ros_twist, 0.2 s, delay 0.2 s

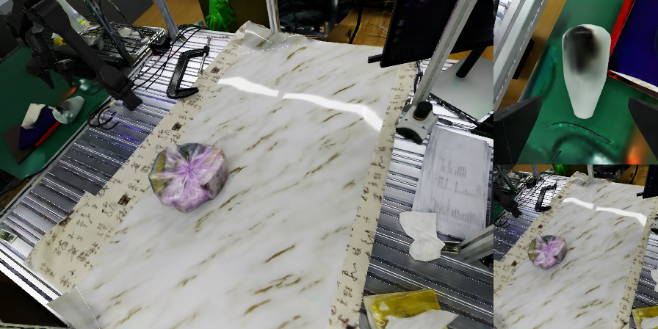R 271 146 84, -26 30 -92, 79 62 -2, 86. Camera -968 161 686, 48 -28 -83, -71 -68 -18

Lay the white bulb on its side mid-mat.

twist: {linear: {x: -0.016, y: 0.005, z: -0.026}, angular: {x: 0.07, y: -0.17, z: 0.00}}
gripper: {position: 0.086}
